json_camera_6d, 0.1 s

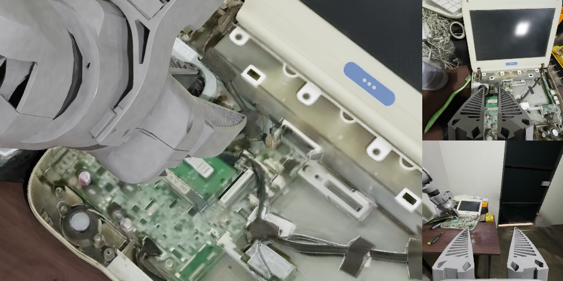R 46 354 494, 57 -57 59, 80 54 -26, 119. L -5 -24 823, 33 4 94, 69 67 -27, 36. Camera 804, -1 -38 -93
{"right": {"position": [0.046, 0.354, 0.494], "rotation": [0.173, -0.622, -0.764, 0.801, 0.540, -0.258], "gripper": 0.119}, "left": {"position": [-0.005, -0.024, 0.823], "rotation": [0.641, -0.743, -0.192, 0.693, 0.668, -0.272], "gripper": 0.036}}

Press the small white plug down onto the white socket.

{"right": {"position": [0.046, 0.354, 0.494], "rotation": [0.173, -0.622, -0.764, 0.801, 0.540, -0.258], "gripper": 0.119}, "left": {"position": [-0.005, -0.021, 0.825], "rotation": [0.639, -0.746, -0.186, 0.696, 0.664, -0.274], "gripper": 0.036}}
